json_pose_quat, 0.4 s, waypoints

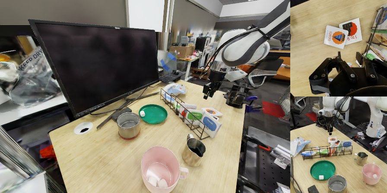R 436 -153 128, 1 0 -100, 32 95 1, 51. Camera 356 515 444, 58 -63 -51, -73 -68 1
{"arm": {"position": [0.436, -0.153, 0.128], "rotation": [0.004, 0.160, 0.987, 0.003], "gripper": 0.051}}

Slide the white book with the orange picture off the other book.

{"arm": {"position": [0.450, -0.177, 0.072], "rotation": [0.000, 0.142, 0.990, -0.001], "gripper": 0.057}}
